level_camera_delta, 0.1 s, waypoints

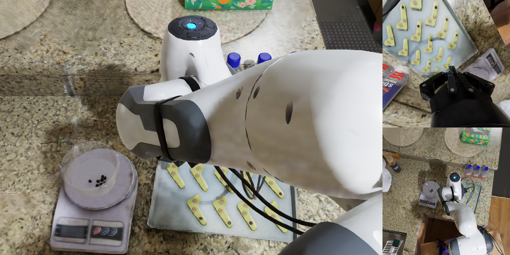R -9 723 462, -5 100 2, -77 -2 -64, 4. Camera 812, 2 80 60, 100 -2 0

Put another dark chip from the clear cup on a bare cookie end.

R551534494497529495496
